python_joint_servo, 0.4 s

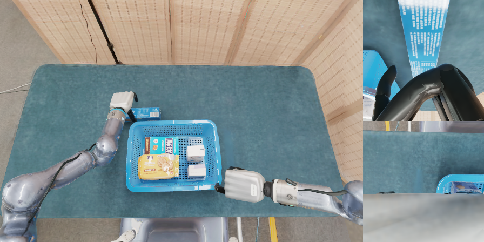R joints 33 -45 25 -99 14 -48 -155, 294 -200 181, 0 -11 -99, -6 99 -11, 93, tips -25 75 134, -32 153 135, -34 78 85, -46 79 69, -62 78 62. L joints -69 -95 -24 -52 -7 34 61, 589 178 74, 3 -50 -87, 100 6 0, 83, tips 26 79 131, 38 149 134, 37 79 83, 48 81 66, 63 82 57. Camera 230 -16 856, 38 -1 -93, 3 -100 2
right.servo_j([0.582, -0.792, 0.441, -1.724, 0.252, -0.842, -2.707])
right.gripper.move(0.093)
right.move_thumb(-0.025, 0.075, 0.134)
right.move_index(-0.032, 0.153, 0.135)
right.move_middle(-0.034, 0.078, 0.085)
right.move_ring(-0.046, 0.079, 0.069)
right.move_little(-0.062, 0.078, 0.062)
left.servo_j([-1.199, -1.662, -0.425, -0.908, -0.115, 0.588, 1.064])
left.gripper.move(0.083)
left.move_thumb(0.026, 0.079, 0.131)
left.move_index(0.038, 0.149, 0.134)
left.move_middle(0.037, 0.079, 0.083)
left.move_ring(0.048, 0.081, 0.066)
left.move_little(0.063, 0.082, 0.057)

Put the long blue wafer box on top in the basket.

right.gripper.move(0.099)
right.move_thumb(-0.025, 0.076, 0.134)
right.move_index(-0.032, 0.152, 0.135)
left.servo_j([-1.189, -1.704, -0.427, -0.848, -0.065, 0.554, 1.039])
left.gripper.move(0.080)
